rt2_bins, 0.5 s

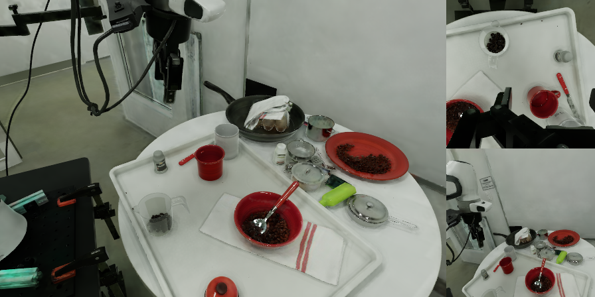R 409 25 346, -15 16 -98, 7 99 16, 82. Camera 308 -486 587, 33 72 -61, 91 -42 0

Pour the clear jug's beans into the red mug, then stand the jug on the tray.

0 131 116 95 124 153 128 10
